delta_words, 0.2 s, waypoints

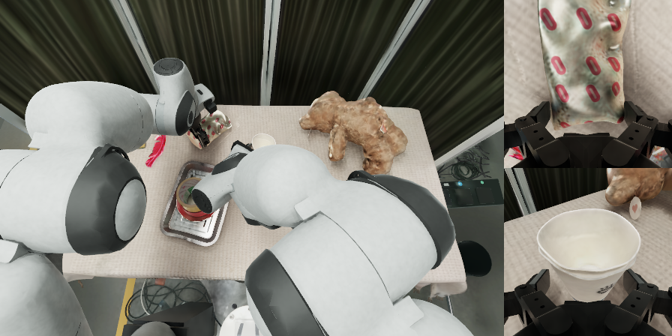R 27 808 394, 46 58 67, 82 1 -57, 85. L -197 807 461, 0 100 0, 65 0 -76, 85. Camera 837, -1 92 39, 100 1 0

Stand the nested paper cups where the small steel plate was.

R cw 1 close 20 L up 1 near 1 tipaway 0 close 14
